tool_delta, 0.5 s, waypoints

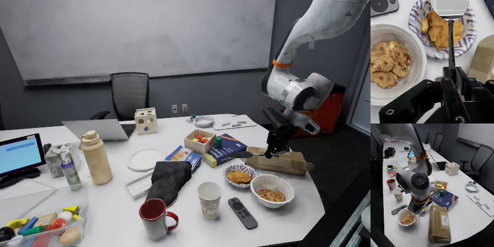R 311 474 674, -40 91 9, -3 -11 99, 13. Camera 615, -3 42 91, 100 7 0

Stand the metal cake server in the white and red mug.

R655478438516465462487
